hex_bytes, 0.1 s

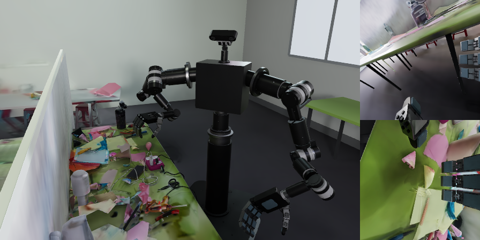R -232 773 1791, -10 99 0, 99 10 -3, 64, tips -111 -56 137, -123 -129 138, -99 -149 137, -74 -167 130. L 412 892 990, -12 33 -94, -98 9 15, 114, tips -111 41 144, -161 175 130, -136 196 130, -109 216 121. Base. Camera 878, 0 34 94, 100 0 0

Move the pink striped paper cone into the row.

7FD7FF8DE8008008007078008008008008008008008008008008008008008008008008008000008008008008008008008008008008008008008008007FA
